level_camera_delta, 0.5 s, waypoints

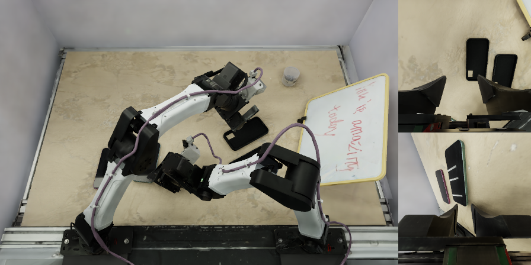R -138 930 348, -59 64 49, 65 74 -18, 34. L 108 875 544, 47 83 30, 53 1 -85, 87. Camera 957, 0 88 48, 100 0 0

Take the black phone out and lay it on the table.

R531476475494500498501 L490488491498503500501
